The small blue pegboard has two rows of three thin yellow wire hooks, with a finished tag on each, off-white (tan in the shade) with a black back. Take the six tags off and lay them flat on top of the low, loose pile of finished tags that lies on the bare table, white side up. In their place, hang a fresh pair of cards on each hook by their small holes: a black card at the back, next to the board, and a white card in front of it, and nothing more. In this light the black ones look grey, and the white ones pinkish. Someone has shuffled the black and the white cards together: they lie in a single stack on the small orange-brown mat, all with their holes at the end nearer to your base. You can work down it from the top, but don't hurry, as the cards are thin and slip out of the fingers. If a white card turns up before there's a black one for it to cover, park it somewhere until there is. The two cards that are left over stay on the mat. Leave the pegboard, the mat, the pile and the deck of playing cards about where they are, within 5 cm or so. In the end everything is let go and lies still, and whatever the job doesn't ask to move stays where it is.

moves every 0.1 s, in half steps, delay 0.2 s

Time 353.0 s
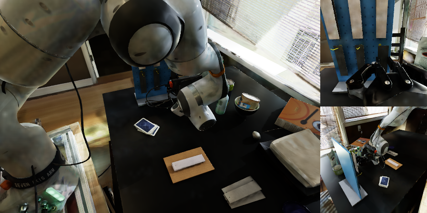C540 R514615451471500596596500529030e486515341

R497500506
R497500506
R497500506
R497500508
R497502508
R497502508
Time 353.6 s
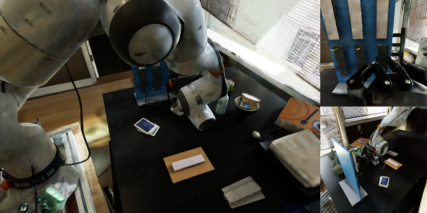C540 R513615452471500596596500529030e486515342

R499502508
R499504508
R498504510
R498506510
R499506508
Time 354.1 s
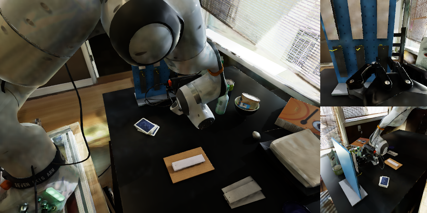C540 R513615453471500596596500529030e486515342

R501506506
R501504504
R503504505
R503504505
R501504504
R502504502
R502504500
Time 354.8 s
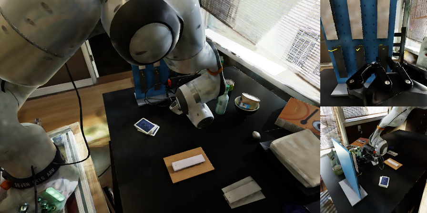C540 R512616454471500596596500529030e485515343

R502504500
hold
hold
hold
hold
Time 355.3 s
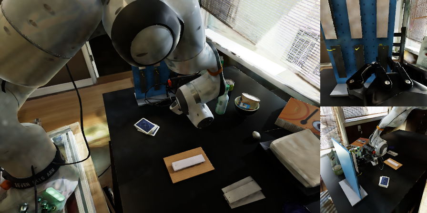C540 R512616455471500596596500529030e486516343

hold
R500502502
R501504506500502498490
R500504512
R497506518
R497504522
R496504524
R494504525
R494502525
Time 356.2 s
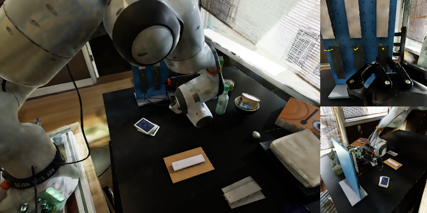C540 R512617457471500596596501529030e485517345

R492502525
R492502523502500498490
R493500519
R493500517
R496500512
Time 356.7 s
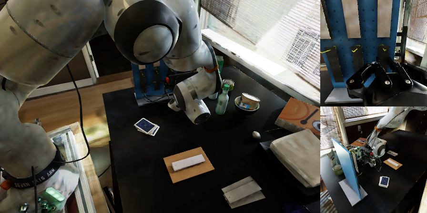C540 R510617461471500596596501529030e485517347

R499500508
R499500504
hold
R501500504500500498514
R501498504500500498511
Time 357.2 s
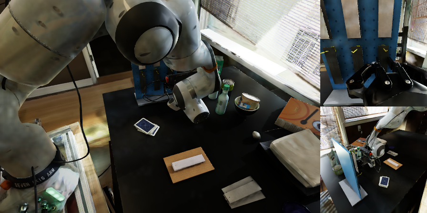C540 R510617462470500595595501530030e485518348

R500500502500500498511
R500498500502500500506
hold
hold
R503498496
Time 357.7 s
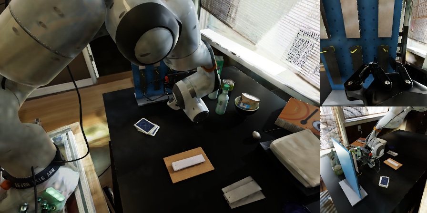C540 R510617463470500595595500530042e485518348

R501498496
hold
hold
R496498499
R500498490500498500520
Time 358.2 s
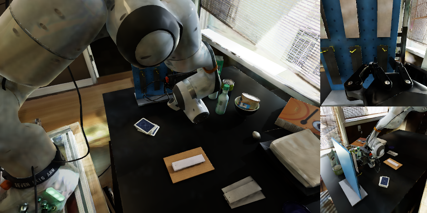C540 R510617463471499596596500529042e485518347

R501498480500498500520
R508498461500498500518
R511498445500498500509
R511500429497492493500
R507500416492486487500
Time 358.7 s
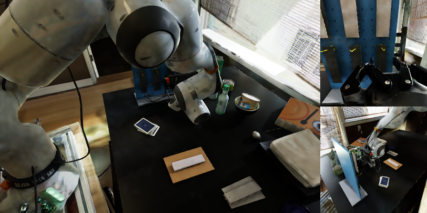C540 R512617461471500596596500529062e486518346

R502500409488478476500
R501496407483472469500
R497494404479470464500
R497492402478468462500
R496494400478466462500
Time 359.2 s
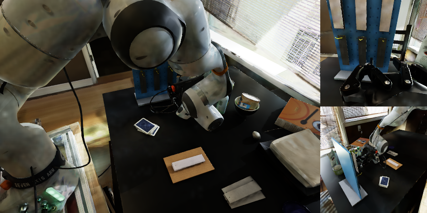C540 R515620446463509592592490538062e486516341

R492498396478466462500
R488496425484476473500
R484498425484476473500
R481502418482474471500
R481500430486478475500
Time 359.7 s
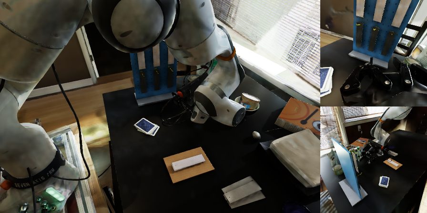C540 R518621430451528583580476555062e483509339

R486500423484478473500
R487502415482476471500
R487502427484480475500
R488502421482478471500
R487504413479476468500
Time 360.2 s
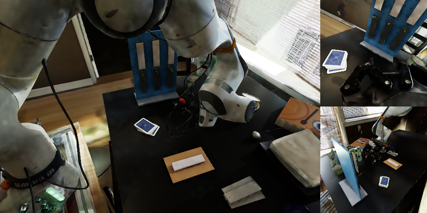C540 R517624417446542573567469568062e480504338

R487504427482480473500
R488502421482480471500
R487504413481476467500
R488502425484480473500
R486502421482478471500
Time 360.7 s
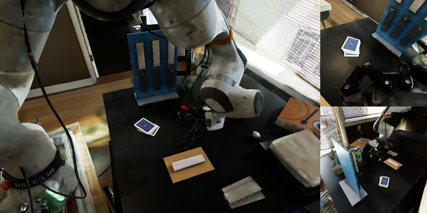C540 R517626404445557561551465579062e477499338

R487504413481476469500
R487502427484480473500
R488500423484478471500
R489504413483476467500
R489500429484480473500
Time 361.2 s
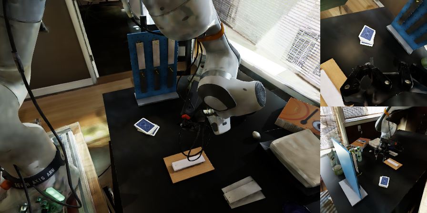C540 R518629390449571548534465588062e473494338

R486500423484480471500
R487502417483476467500
R487508405480472462500
R485508402478470460500
R485508404478468458500
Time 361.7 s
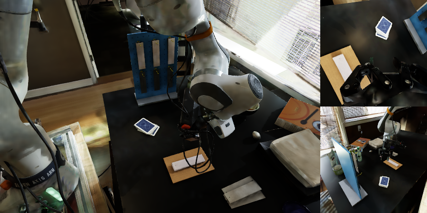C540 R519633377457584534515469594062e468489338

R484508410478468458500
R485510417480468458500
R484510421480468460500
R485512429480466460500
R486514435480466460500
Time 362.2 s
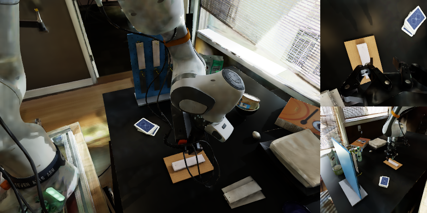C540 R519639361476596516490481598062e463484338

R486518447481470465500
R487516457484476471500
R489510470489484480500
R495512479494490489500
R499514484497494493500
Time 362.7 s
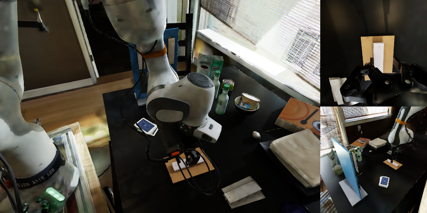C540 R518645351496600502470497595062e461484340

R502516486497496495500
R502516488
R501514492
R503514494
R505514497
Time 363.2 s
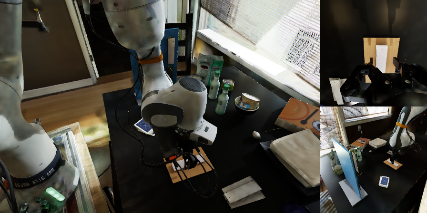C540 R517648349499600500467500594062e462485342

R507510497
R507506497
R509502497
R509498497
R509498497
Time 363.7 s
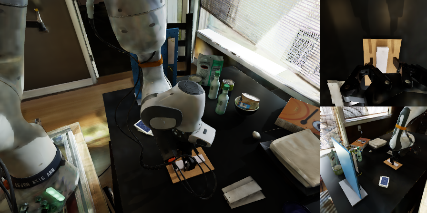C540 R517650349499600499466500594062e464487343

R507496495
R505498497
R503498496
hold
hold
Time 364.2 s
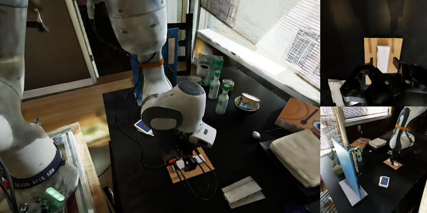C540 R518650349500600499466501594062e464487342

hold
hold
hold
hold
R500498500500500500474
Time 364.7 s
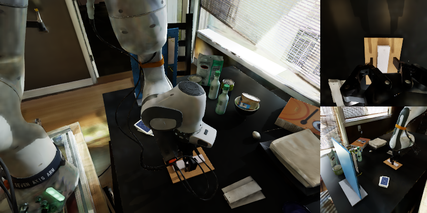C540 R518650349500600499466500594062e464487342

R500498502500500500474
R500498502500500500477
R500498502500500500486
R500498502500500500495
R500498500
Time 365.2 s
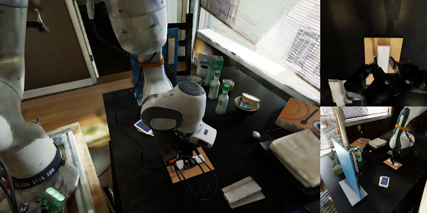C540 R518650349500600499466500594038e464487342

hold
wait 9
R498500500500500500490
R498500500500500500490
R498500500500500500492
R498500500500500500495
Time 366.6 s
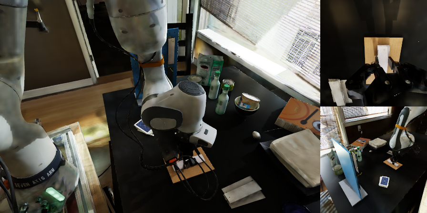C540 R518650349500600500466500594032e464487342

R498500500500500500495
R498500500500500500495
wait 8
R498496500500500500469
R500490500
R500478500
R500466500
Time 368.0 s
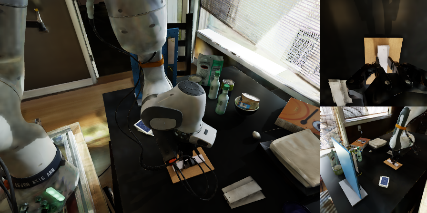C540 R518650349500600500466500594031e464487342

R495456507503506509490
R488448514507512517490
R483444528512520526490
R484442538515528533490
R484446548516532537490
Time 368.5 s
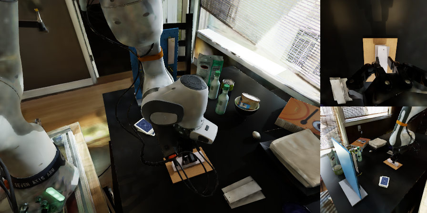C540 R516645351496600502468497595031e460483341

R483450556518536539490
R480458564518536539490
R477462569518536541490
R476466575518536541490
R475468579516536541490
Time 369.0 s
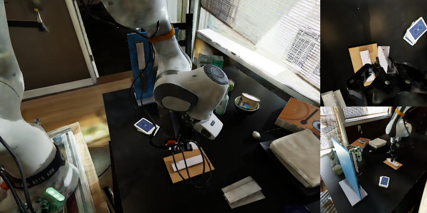C540 R511635361475595517487480597031e456479337

R475472583515536543490
R474476585515536543490
R487490559509528532490
R487494557507526533490
R482494564509528536490
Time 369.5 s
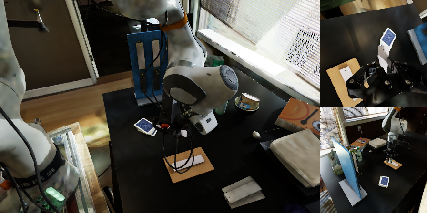C540 R503628377459584535512467594031e456480337

R488496553507524532490
R487496559507524533490
R483494566509526536490
R487496555507524532490
R484496560509524534490
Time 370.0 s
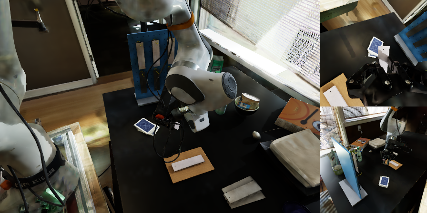C540 R498625388451573547530463588031e459482337

R481494568510528538490
R487496555507524532490
R486496561509524534490
R483494568510526538490
R489496555507522533490
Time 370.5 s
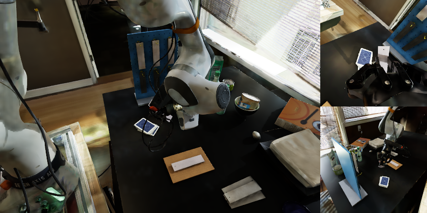C540 R492622401448560560548462579031e462484339

R486496561509522536490
R483494568510526540490
R490496553509520534490
R485498556510522536490
R484496562512526540490
